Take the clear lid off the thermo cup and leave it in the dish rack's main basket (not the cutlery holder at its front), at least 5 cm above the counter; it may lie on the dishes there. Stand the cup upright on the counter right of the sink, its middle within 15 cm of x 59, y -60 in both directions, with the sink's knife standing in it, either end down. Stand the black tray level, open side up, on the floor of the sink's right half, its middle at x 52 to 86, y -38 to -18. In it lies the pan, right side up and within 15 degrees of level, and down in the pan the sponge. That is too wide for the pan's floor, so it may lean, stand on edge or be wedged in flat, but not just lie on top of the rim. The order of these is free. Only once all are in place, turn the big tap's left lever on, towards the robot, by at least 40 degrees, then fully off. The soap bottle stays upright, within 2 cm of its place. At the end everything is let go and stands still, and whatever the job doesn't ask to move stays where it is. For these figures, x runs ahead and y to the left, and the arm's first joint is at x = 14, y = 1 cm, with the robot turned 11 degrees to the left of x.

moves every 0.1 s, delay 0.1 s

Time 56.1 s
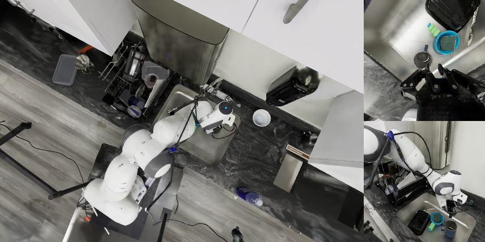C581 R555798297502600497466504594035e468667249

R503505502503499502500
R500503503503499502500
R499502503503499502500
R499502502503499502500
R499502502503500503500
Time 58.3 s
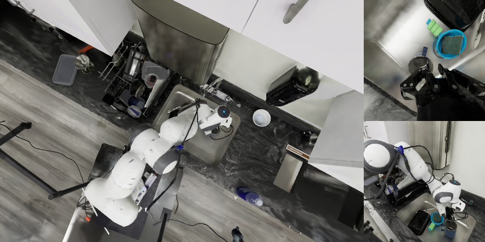C581 R553814297499600499465500594035e473677251

R506514503
R505514502
R505514502
R505515501
R505513501
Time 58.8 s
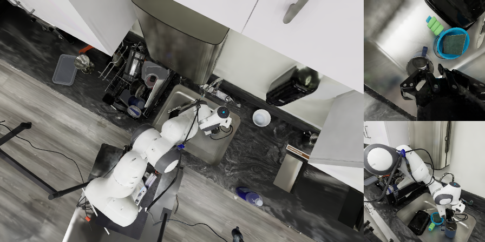C581 R553818298499600499465500594035e474679251

R505510501
R505507502
R504505502
R504504502
R503504501
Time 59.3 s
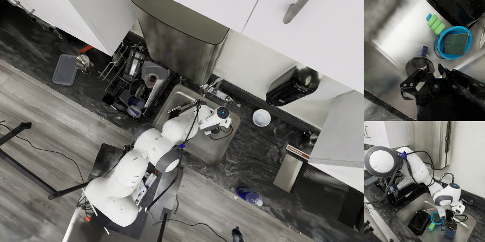C581 R554820298499600499465500594035e474681252

R502503500
R501502500
hold
hold
hold
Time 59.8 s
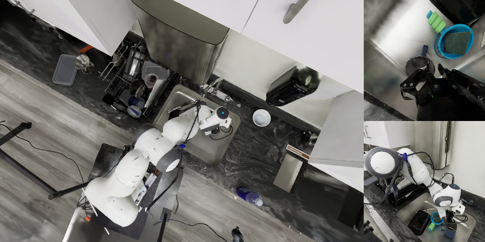C581 R555821298500600500465500594035e475682252

R500499500500500500465
R500499500500500500465
R500500500499500500467
R499500499499500500477
R499500499499500500486
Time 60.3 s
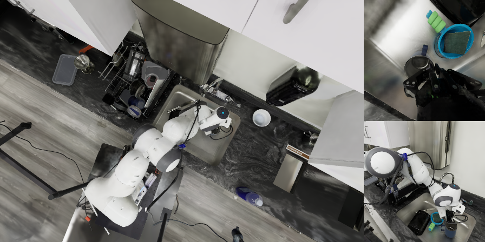C581 R555821298500600500465500594006e475682252

R499500499499500500493
R498501498499500501494
R498501498499500501494
R498501498
R498501498
R498501498
R498501498
R498486498
R499471498
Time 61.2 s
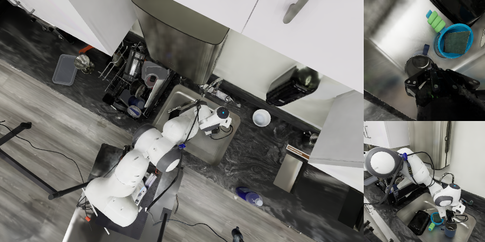C581 R555820298500600500465500594006e475681251

R499456499
R499443500
R499450499
R497461497
R495475494
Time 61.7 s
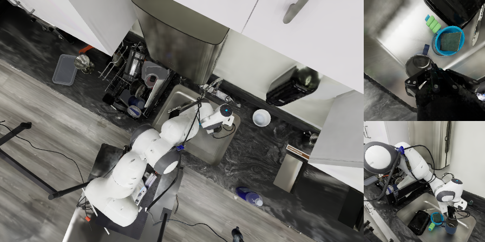C581 R556809300498600500464499593005e473677250

R495484492
R496487492
R497488495
R498489497
R500493499
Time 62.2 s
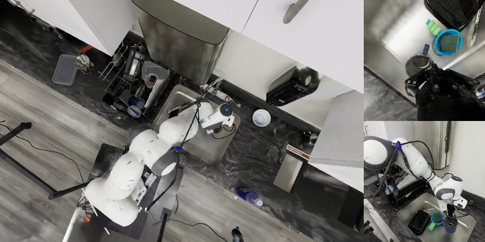C581 R554806298499600499465501594005e472673250

R501497500
R502501501
R503503501
R503503502
R503503502
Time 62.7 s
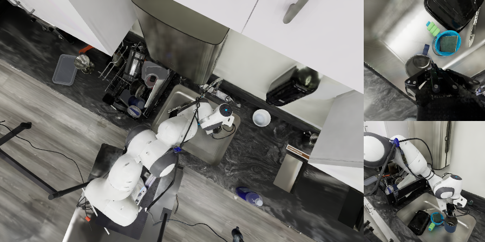C581 R554805298499600499465500594005e471671249

R502503502
R502503502
R502503502
R502503502
R502503502
R502502502
R502501502
R502500502
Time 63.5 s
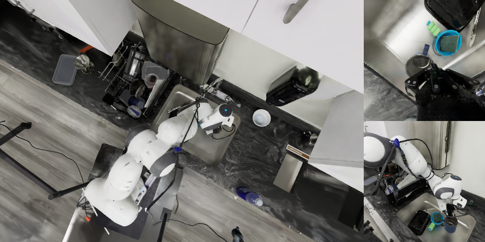C581 R554806298499600499465501594005e471671249

R502500503
R502500502
hold
hold
hold
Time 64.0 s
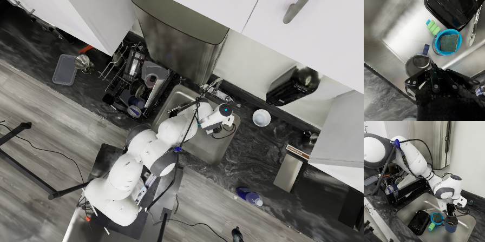C581 R555806298500600499465501594005e471671249

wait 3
R499475499
R499451499
R499429498
R497415496
R502420488
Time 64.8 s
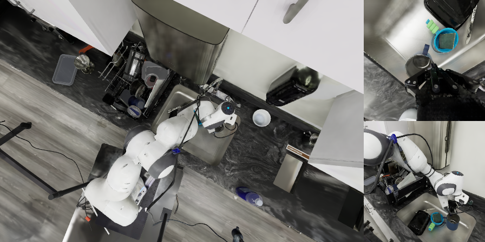C581 R557796299501600500465501594005e470668247

R507431481500501501495
R515456472499502501495
R522477467
R527490466499502502495
R531497467
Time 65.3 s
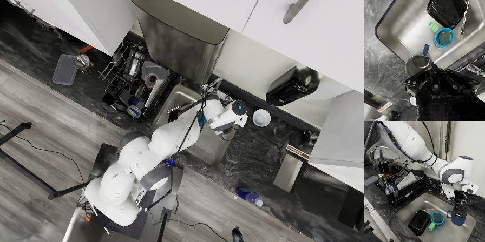C581 R564775293501600500468501595005e468659241

R535499469500500502495
R538500471
R529501481500499501495
R529502483
R530502483500499501495
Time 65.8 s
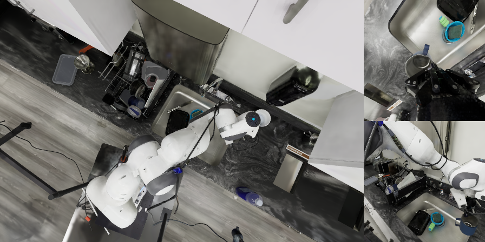C581 R578774279501600499471501596005e476662237

R534501480501500502495
R529501483
R532502482
R531503484502499501495
R531504486
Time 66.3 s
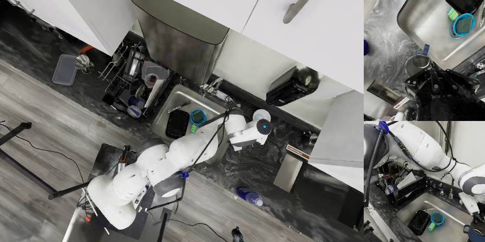C581 R590774270501600498474503596005e482668234

R524504491
R518509496502499502495
R513513500503499502495
R509516503503498502495
R506512505503498502495
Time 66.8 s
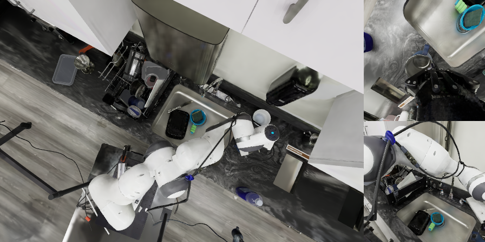C581 R597777264501600497475503597005e487674233

R503511506503498502495
R501509507503498502495
R499509507503498502495
R499509507503498502495
R499510507503498502495
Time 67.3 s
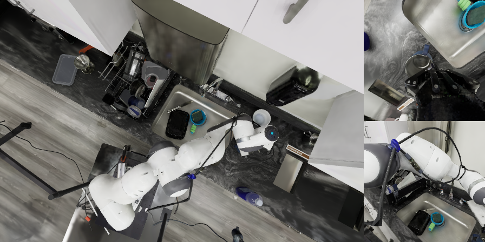C581 R598781264501600496475504597005e488677233

R499510506504498501495
R500508506504498501495
R500505506504498501495
R501503507504498500495
R501502507504498500495
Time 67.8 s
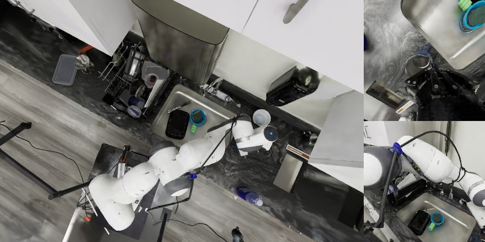C581 R598784264500600496475503597005e489679233

R501502507504498500495
R501502507504498500495
R501502507504498500495
R501502506503498500495
R500503504
R500503502
R500503502
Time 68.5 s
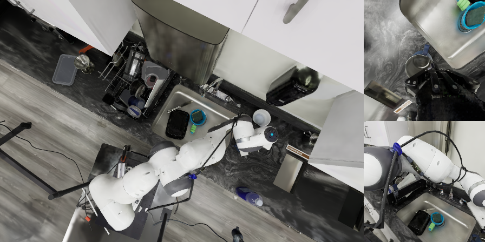C581 R598783265500600499473501596005e489679232

R499503501
R499503501
R499504501
R499503500
R499503500
R499503500
R499503500
R499503500
R499503500500500500524
R499502500500500500524
R499501500500500500523
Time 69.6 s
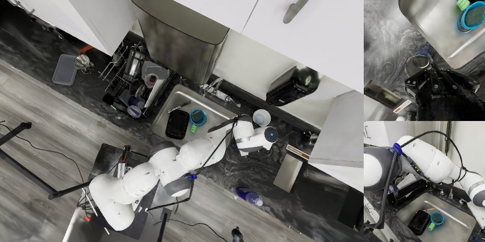C581 R598785267500600501473499596015e489679232

R500495497499500500515
R500468496499500500506
R499444497
R485438497
R470441496
